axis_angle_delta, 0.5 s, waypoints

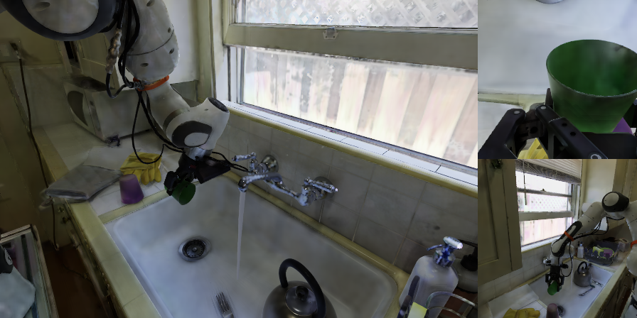R 471 140 55, -27 37 -89, -95 -25 18, 68. Camera 163 -532 547, 58 67 -47, 76 -65 1

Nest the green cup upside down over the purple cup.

position: -5.7 8.2 9.0; rotation: 0.97 0.24 -0.06 38.1; gripper: 2.7
